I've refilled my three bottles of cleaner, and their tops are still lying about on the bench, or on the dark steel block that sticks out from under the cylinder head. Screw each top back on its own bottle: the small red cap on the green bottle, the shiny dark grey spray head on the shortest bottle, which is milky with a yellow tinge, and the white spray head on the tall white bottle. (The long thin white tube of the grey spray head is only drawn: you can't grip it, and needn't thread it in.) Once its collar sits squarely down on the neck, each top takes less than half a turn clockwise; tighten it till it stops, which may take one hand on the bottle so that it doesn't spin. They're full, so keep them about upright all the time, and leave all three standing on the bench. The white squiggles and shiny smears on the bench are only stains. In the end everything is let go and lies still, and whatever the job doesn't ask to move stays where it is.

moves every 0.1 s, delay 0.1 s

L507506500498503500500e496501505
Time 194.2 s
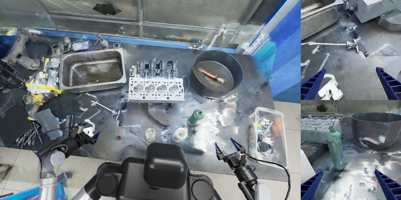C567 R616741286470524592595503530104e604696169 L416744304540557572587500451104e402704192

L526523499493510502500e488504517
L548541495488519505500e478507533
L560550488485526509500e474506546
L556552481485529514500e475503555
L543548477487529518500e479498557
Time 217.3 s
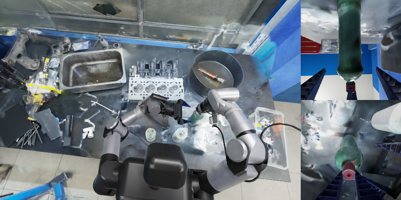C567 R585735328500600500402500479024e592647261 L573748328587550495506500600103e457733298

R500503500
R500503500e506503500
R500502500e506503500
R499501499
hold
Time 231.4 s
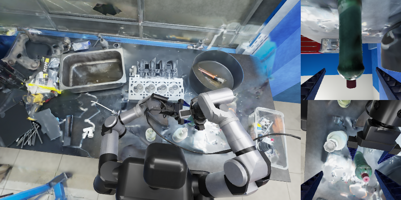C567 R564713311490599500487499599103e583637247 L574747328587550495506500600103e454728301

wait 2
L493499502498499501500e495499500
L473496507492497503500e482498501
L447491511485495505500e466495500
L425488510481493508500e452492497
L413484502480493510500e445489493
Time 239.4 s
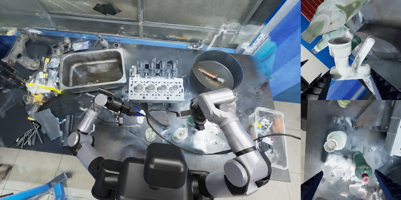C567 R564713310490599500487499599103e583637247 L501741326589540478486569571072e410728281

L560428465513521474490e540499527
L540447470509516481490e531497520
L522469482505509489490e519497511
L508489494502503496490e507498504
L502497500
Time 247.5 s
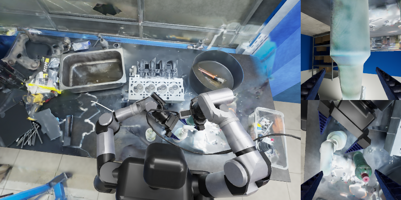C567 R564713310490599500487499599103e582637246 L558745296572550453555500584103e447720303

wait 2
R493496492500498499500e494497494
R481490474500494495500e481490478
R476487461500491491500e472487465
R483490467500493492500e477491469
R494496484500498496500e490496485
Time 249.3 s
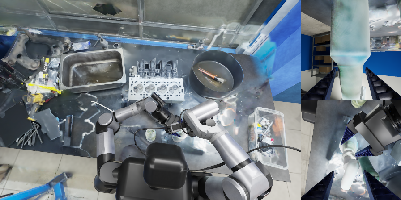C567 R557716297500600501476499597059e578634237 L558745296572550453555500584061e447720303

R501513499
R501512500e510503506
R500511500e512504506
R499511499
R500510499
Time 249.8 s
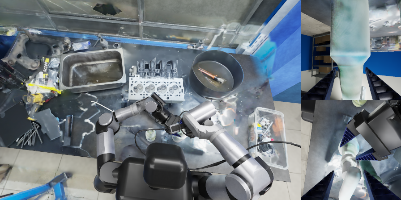C567 R557722297500600500475500597059e581635239 L558745296572550453555500584061e447719303

R500509499
R500508500
R501507500e508503505
R501506500e510504505
R499506499
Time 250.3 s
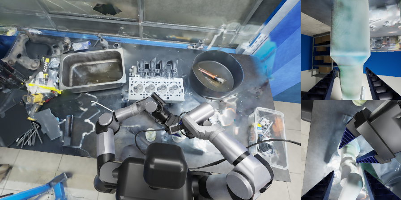C567 R557726298501600501476500597059e582635241 L558745296572550453555500584061e447719303

R500506499
R500505500
R500504500
R500504500
R501504500e508503504
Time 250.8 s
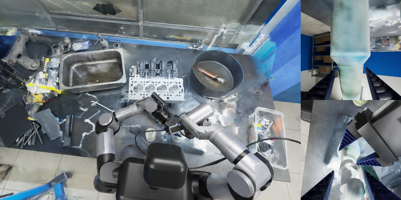C567 R557728297500600500475500597059e583636242 L558745296572550453555500584061e447719303

R501504500e509504504
R499504499
R500504499
R500504500
R500504500
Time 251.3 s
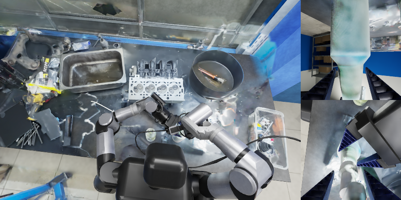C567 R557730297500600500475500597059e585637243 L558745296572550453555500584061e447719303

R500504500
R501504500
R501503500500499500460e506503502
R501502500500500500460e506503502
R499501499500500500460
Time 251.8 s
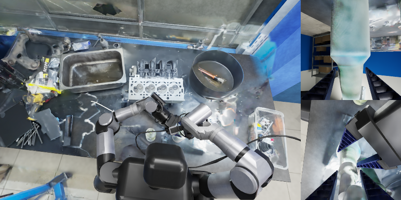C567 R557731297500600500475500597040e586637244 L558745296572550453555500584061e447719303

R499500501500500501465
R499500501500500501465
R499500501500500500465
R499501501
R499502501
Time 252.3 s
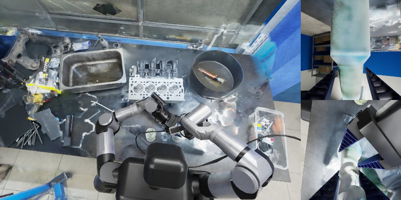C567 R557731297500600500475500597036e587638244 L558745296572550453555500584061e447719303

R499502501500515501490
R499501501500530501490
R499501501501534501490
R499501501501534500490
R499500501500534500490e493499504
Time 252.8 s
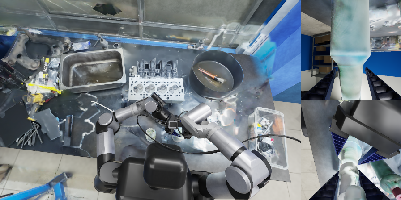C567 R557732297500600500516500599036e582636244 L558745296572550453555500584061e447719303

R500500501500534500490e497501505
R500500501500534501490
R500500501500534500490
R500500501500534500490
R501500501500535500490e500501502
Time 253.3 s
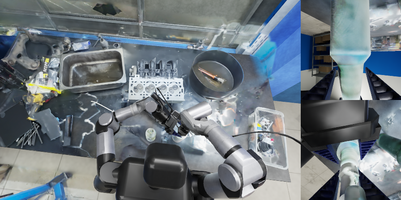C567 R557732297500600500568500573036e577635245 L559745296572550452555500584061e447719303

R502500501500520500490e506502502 L499502502
R502500500500503500490 L498503501500500501460
R502499499 L498503501500500501460
R502500499 L498502501500500501460
R502500499 L498502501
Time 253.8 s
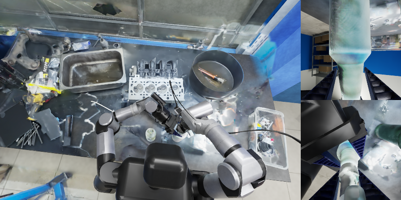C567 R556732297499600500587500550036e577635245 L559744296573549453555500584057e447719303

R502500499 L498502500
R502500499 L499502500
R502500499 L499502501
R502500499 L499502501
R502500499 L499502501
R502500499 L498502501
L498502501
L499502501
R502500499499500499524 L499502501500500500540
R502500499499500499524 L498502501500500500540
R500500500500500500519 L499501500500500500540
L501499499500500500520
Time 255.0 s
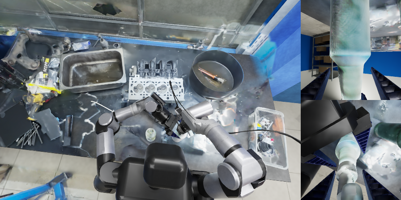C567 R557732297500600500587500550056e577635245 L558745296572550453555500584091e447719303

L501499499500500500506
hold
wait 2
R500494500 L497496502
R500488500 L493493505
R499484502 L491491507
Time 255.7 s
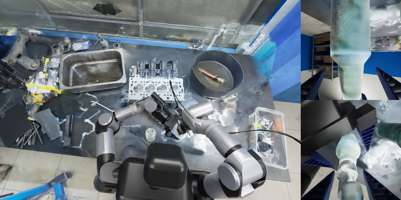C567 R557731297500600500587500550058e577635245 L558745296572550452555500584103e447719303

R499484502e512502499 L491491508
R499485501e514503500 L491492508
R499487501 L491492508
R500486501 L491492508
R500485501 L491492508
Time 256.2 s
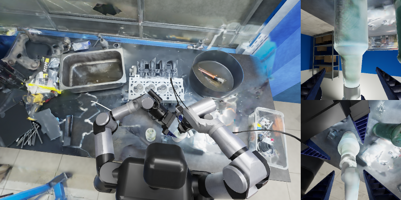C567 R557724297500600500587500550058e580636244 L553741299572550452555500583103e444717303

R499485501 L491492508
R500485501 L491491508
R500485501e505501499 L491491508
R499485501e505501500 L491492508
R500490501500500500540 L495495505
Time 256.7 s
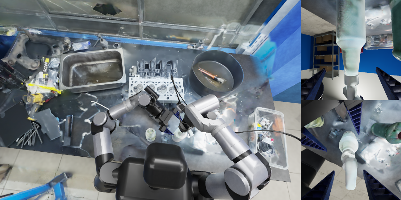C567 R557715297500600500587500550058e581636243 L548737302572550452555500583103e442715303

R500494501500501500540 L498498503
R500496500500501500531
R500496500500500500512
R500496500
R500496501
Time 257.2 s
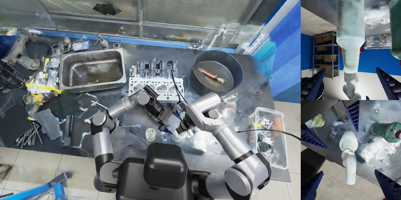C567 R557713297500600500587500549103e581636243 L547736303572550452555500584103e441714303

R500496500
R500496500
R499496500
R499496500
R500496500
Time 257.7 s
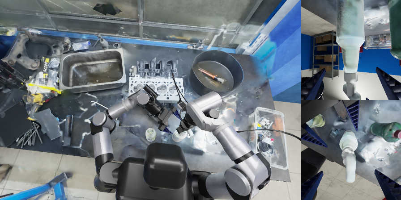C567 R557711297500600500587501549103e581636243 L547736303572550453555500584103e441714303

R500496501
R499496501
R499496500
R500496500
R500497500
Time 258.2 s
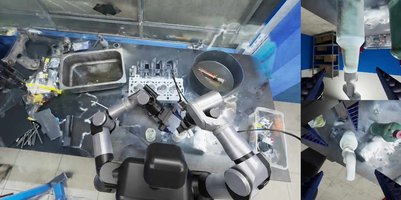C567 R557709297500600500587500549103e581636243 L547736303572550453555500584103e441714303

hold
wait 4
L493504506502498503500e495497500
L474514523507493511500e483488498
L448523546514487521500e470477496
L423523565519479528500e459467491
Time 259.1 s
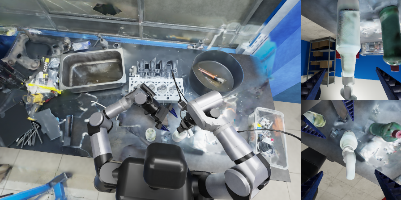C567 R557709297500600500587500550103e581636243 L539740311569562462548501588103e435710301

L401514577522472532500e453461483
L384500579523467532500e452460476
L379483571523464528500e455462471
L386472555522466523500e462468469
L409470536517473517500e473476473
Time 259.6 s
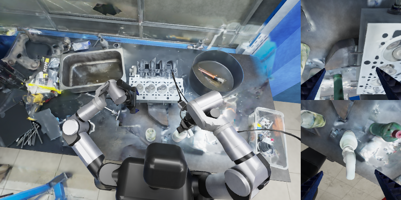C567 R557709297500600500587500550103e581636243 L486742345531594517500482598103e414693291

L445479518510484510500e485486484
L480492506504494504500e495495494
L498499500
hold
hold
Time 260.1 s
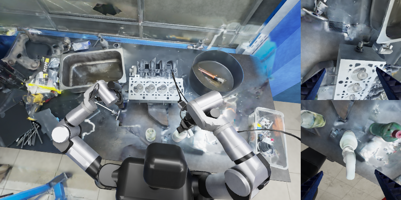C567 R557709297500600500587500550103e581636243 L459733354507592538478464591103e407686283

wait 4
L497507500500501503500e499501500
L488524499501504510500e499504500
L477545495501509519500e498508501
L469561489499513526500e498511501
L467566483498517529500e498512501
L471565477498521528500e497513501
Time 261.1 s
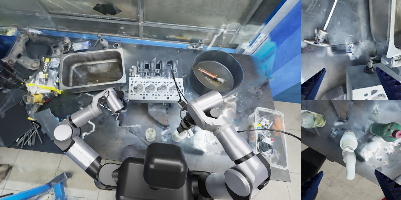C567 R557709297500600500587500550103e581636243 L450749353487591539499460592103e407689284

L476559472497522524500e496513499
L483550470495521520500e496512499
L489538473495518514500e497510499
L495523481497511508500e498506499
L498510492499504503500e499502499
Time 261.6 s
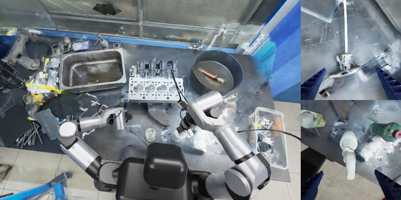C567 R557709297500600500587500550103e581636243 L439777340466583544548475584103e406695284

L500503498
hold
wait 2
R498503502500501500500e499501503
R492511509499504501500e498503513
R483523516498508502500e497507526
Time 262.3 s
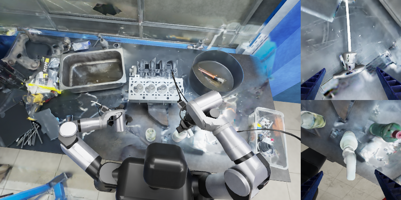C567 R556709298499600500588500548103e581636245 L439778339465583544550476583103e406695284

R475534521497511503500e497512536
R468542522495512505500e498518543
R462548520494514507500e499524547
R457550516493516509500e501529546
R455549511492516510500e502532544
